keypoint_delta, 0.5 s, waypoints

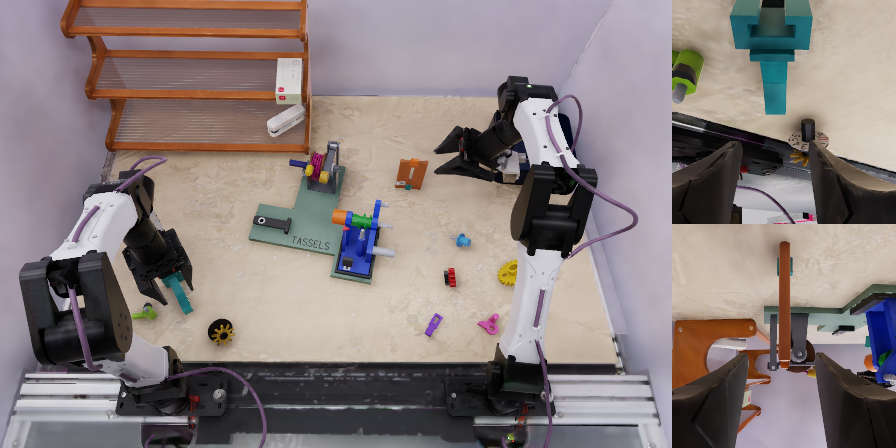R 242 856 629, -50 87 5, -9 0 -100, 49. L -303 889 342, 8 99 -13, 85 0 53, 51. Camera 966, 1 88 48, 100 -1 0

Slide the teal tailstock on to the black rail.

R500500500500500504500500496 L505543495491500504504501514
